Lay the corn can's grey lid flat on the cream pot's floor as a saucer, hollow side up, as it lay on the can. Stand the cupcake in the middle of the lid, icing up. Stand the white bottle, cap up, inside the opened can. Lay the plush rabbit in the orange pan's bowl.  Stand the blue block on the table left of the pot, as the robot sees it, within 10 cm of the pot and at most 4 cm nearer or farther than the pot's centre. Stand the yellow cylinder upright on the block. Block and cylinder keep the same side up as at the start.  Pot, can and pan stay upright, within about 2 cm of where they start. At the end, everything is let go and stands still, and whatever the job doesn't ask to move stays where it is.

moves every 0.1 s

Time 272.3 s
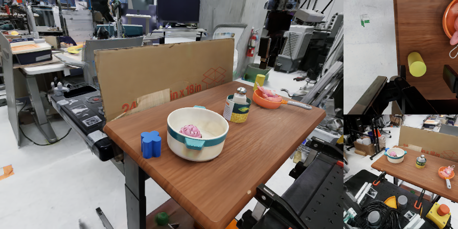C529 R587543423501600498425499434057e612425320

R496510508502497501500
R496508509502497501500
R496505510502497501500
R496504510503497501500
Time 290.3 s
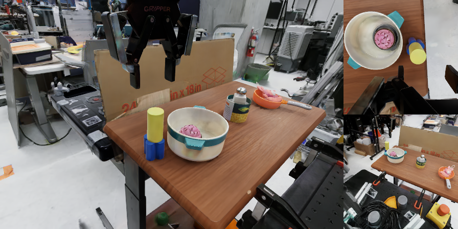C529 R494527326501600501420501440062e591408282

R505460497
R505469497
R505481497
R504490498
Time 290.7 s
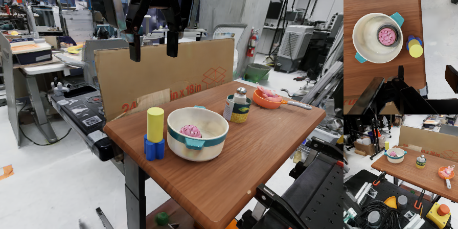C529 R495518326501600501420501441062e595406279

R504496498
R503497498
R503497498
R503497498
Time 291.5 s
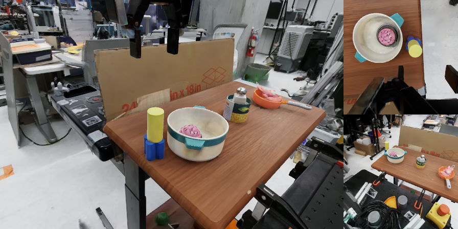C529 R495517326500600500420500439062e595405279

R503501499
R503501499
R502502499
hold
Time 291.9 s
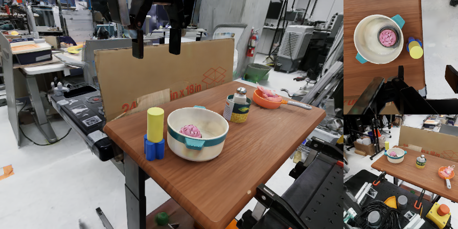C529 R496517325501600500420500439062e596405279

hold
hold
hold
hold
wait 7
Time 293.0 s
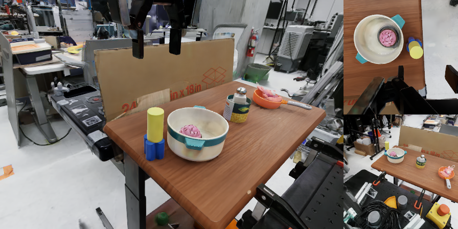C529 R496517325500600500420500439062e596405279

hold
hold
hold
hold
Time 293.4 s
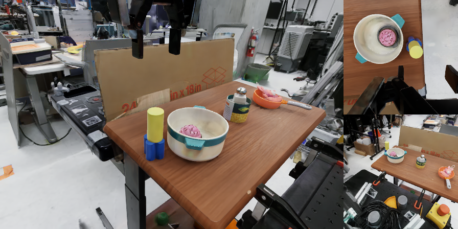C529 R496517326500600500420500439062e596405279

hold
hold
hold
hold
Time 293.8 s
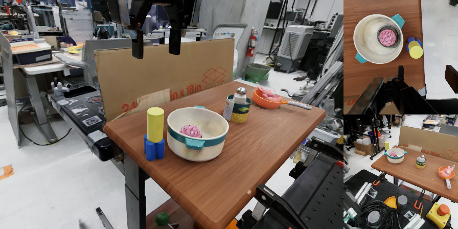C529 R496517325500600500420500439062e596405279

hold
hold
hold
hold
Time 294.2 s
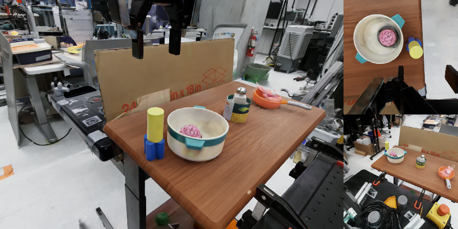C529 R496517325500600500420500439062e596405279

done
